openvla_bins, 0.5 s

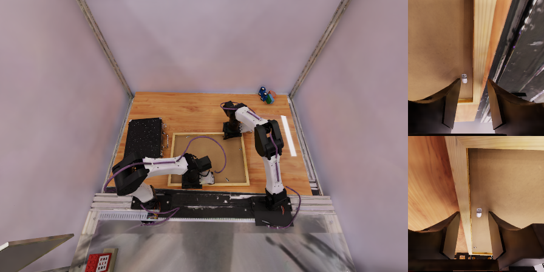R 132 -9 1090, 1 48 88, 2 88 -48, 48. L -93 252 941, 2 55 83, 1 83 -55, 46. Camera 959, -2 -51 -86

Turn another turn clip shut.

123 119 119 137 127 127 116 128 128 128 128 128 128 132
